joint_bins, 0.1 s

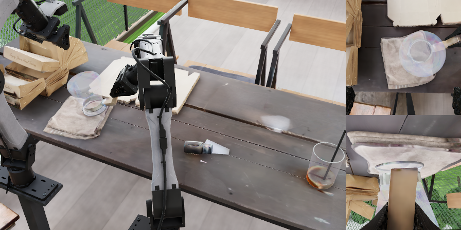R joints 32 139 127 -65 -45 107, 372 147 113, -24 69 -69, -94 -33 0, 22. L joints 13 78 100 -84 6 11, 280 278 312, 48 1 -88, 0 -100 -1, 94. Camera -534 -495 877, 71 33 -62, 43 -90 0

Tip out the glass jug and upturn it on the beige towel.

128 129 126 132 128 129 0 128 128 128 128 128 128 255
